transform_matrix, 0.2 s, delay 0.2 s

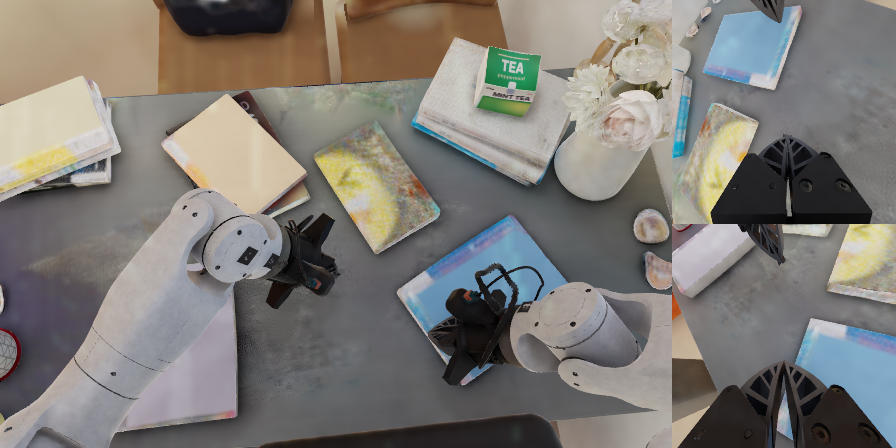R 199 -134 66, 19 48 -86, 75 -63 -19, 0. L 311 11 60, 0 -50 -86, -72 60 -35, 0. Camera 96 25 881, 34 -3 -94, -9 -100 0
right matrix: 0.636 0.749 0.186 0.199 0.605 -0.633 0.483 -0.134 0.480 -0.195 -0.855 0.066; gripper: 0.000
left matrix: -0.698 -0.716 -0.005 0.311 -0.616 0.605 -0.504 0.011 0.364 -0.349 -0.863 0.060; gripper: 0.000

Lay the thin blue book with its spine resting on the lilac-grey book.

right matrix: 0.786 0.576 0.225 0.183 0.448 -0.782 0.433 -0.228 0.425 -0.240 -0.873 0.065
left matrix: -0.836 -0.540 -0.102 0.344 -0.413 0.740 -0.531 -0.105 0.362 -0.401 -0.841 0.065
